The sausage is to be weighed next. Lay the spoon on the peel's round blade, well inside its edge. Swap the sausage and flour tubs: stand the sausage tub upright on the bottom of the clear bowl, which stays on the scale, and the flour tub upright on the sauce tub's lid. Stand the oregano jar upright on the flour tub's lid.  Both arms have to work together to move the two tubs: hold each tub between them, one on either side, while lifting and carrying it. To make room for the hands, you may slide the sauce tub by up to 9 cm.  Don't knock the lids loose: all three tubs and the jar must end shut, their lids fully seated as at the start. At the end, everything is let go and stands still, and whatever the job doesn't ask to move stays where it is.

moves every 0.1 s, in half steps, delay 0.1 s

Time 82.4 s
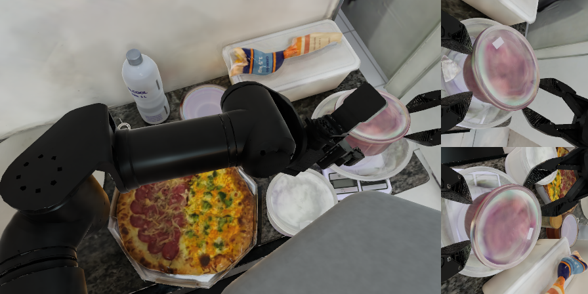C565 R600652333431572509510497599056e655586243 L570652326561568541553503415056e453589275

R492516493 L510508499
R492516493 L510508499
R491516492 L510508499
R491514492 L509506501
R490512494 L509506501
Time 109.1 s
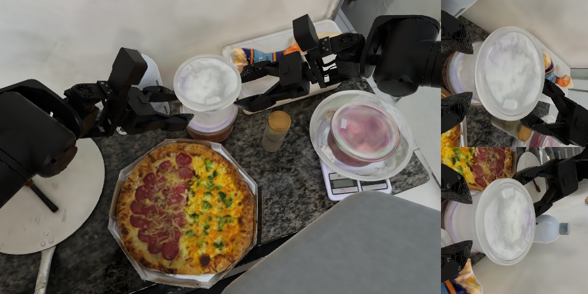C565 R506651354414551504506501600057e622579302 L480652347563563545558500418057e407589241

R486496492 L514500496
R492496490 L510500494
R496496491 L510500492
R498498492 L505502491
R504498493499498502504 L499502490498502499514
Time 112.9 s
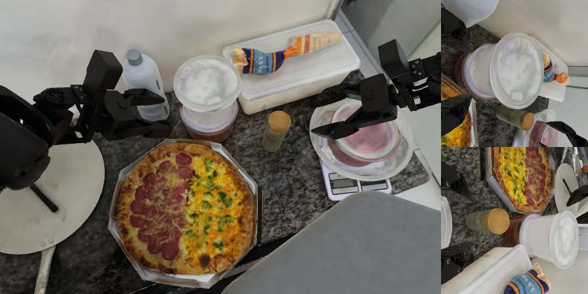C565 R549652337426567508510500599062e648581270 L472646341565562544557500418062e403586234

R478522501500500500512 L491484476
R478524501498500499505 L492484474
R485518503 L495488481
R487518502 L495488481
R484520504 L494488475
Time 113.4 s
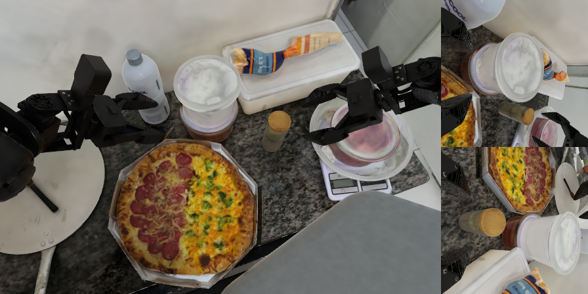C565 R544656338426567507510500600076e646582274 L470643336565562544557500418062e401584228

R480524502 L492486474
R480522502 L492484474
R487518502 L495486481
R487516502 L496488484
R488518505 L497490482
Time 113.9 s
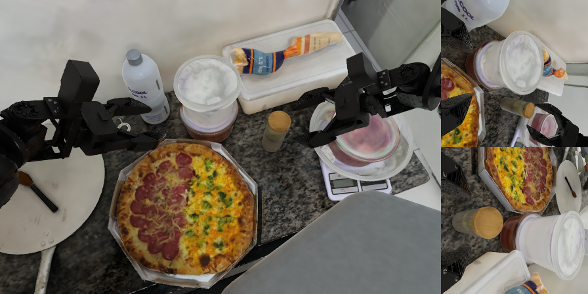C565 R539660338426567507510500600076e644584278 L467640331565562544557500418062e399583223

R486518504 L495490481
R489518503 L496490484
R490516501 L497490485
R492514502 L496492486
R494512503 L498494487
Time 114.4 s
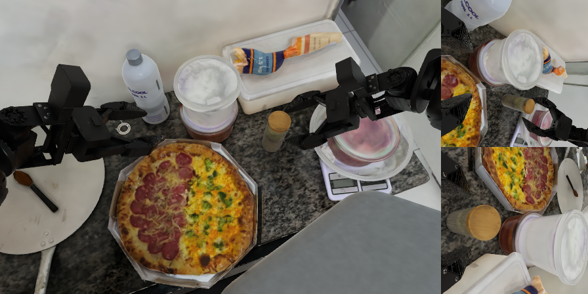C565 R535664338426567507510500600076e642585281 L466637327565562544557500418062e398582219

R494512503 L497494489
R494512503 L499494490
R496510502 L499494490
R496508502 L501494491
R496508502 L501494491
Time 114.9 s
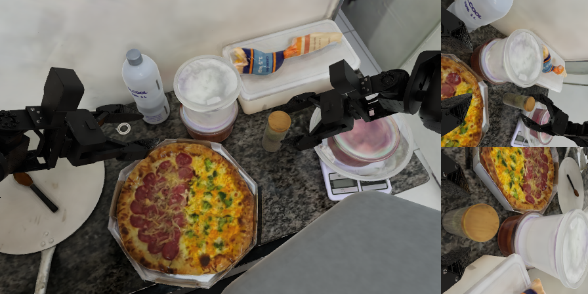C565 R533665338426567507510500600076e641585283 L464636324565562544557500418062e397582216

R496510502 L501496491
R498510503 L501496491
R499508502 L501498494
R498506503 L501496494
R498508503 L500496493
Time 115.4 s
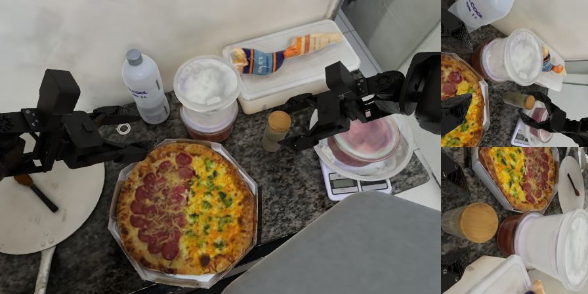C565 R532667339426567507510500600076e640586284 L464635323565562544557500418062e397581215

R496508502 L500496493
R496510502 L500496493
R496508502 L501496491
R498508503 L500496493
R499508502 L501498494
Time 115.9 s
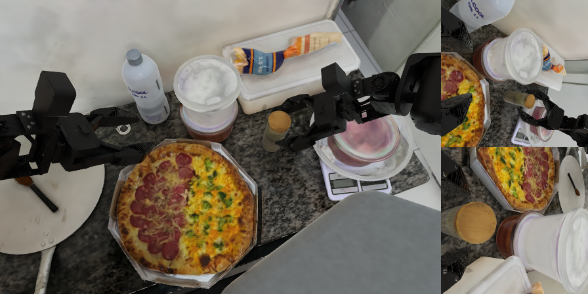C565 R530668339426567507510500600076e639587285 L463634322565562544557500418062e397581213

R501506503500502500494 L502498497
R503504502500502500494 L502500497
R503504502500502500488
R503504502500502500488
R503504502498500499488
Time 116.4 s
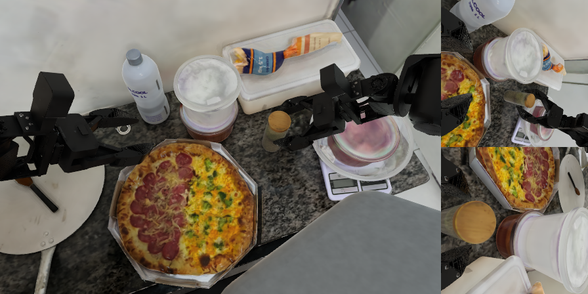C565 R530668339426567508510500599067e639587285 L463634321565562544557500418062e396581212

R502502501500500500488
R502500501500500500488
R500500500500500500488
R500500500500500500488
R500500500500500500488
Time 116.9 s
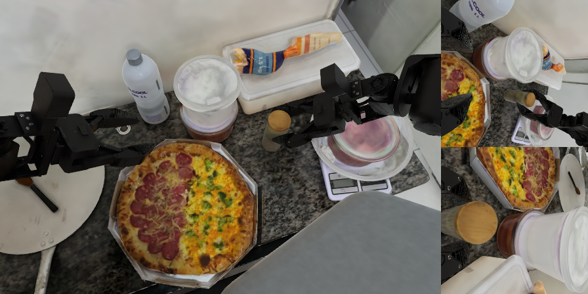C565 R530669339426567508510500599053e639587285 L463634321565562544557500418062e396581212

R500500500500500500494
R500500500500500500494
R500500500500500500494
R500500500500500500504
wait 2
R500488500
R500476500
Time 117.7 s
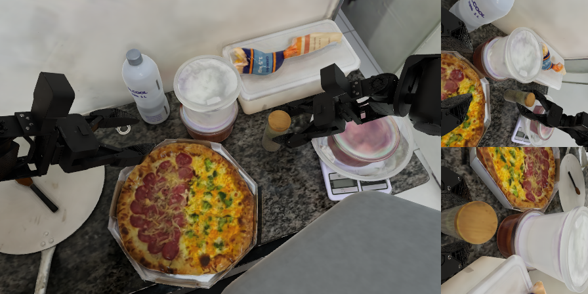C565 R530669339426567508510500599053e639587285 L463634321565562544557500418062e396581212

R499466502
R495460504
R496460502
R495460501
R495460501
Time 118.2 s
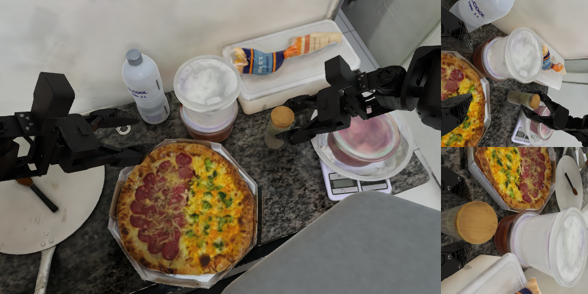C565 R531663339427568507511501599053e640585284 L463634321565562544557500418062e396581212

R495460501
R496472502
R495482504
R497492501
R497492501
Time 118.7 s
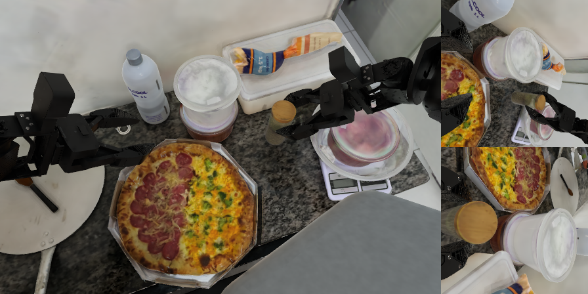C565 R531657339426567508511500599053e641584283 L463634321565562544557500418062e396581212

R497492501
R496492502
R497494501
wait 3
R497488510e497498505
R488454528502498497500e488492516
R480408551505494496500e476484532
